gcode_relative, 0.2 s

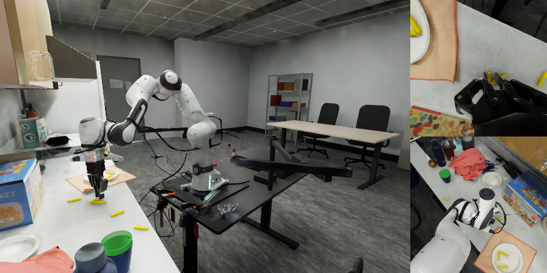R 549 -97 158, -2 1 -100, -14 99 1, 29. Camera 811 850 612, -68 -70 -21, -71 70 0

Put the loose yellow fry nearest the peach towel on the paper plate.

G91 G1 X-0.1 Y-0.6 Z0.5 A0.0 B0.0 C0.0 S28.6
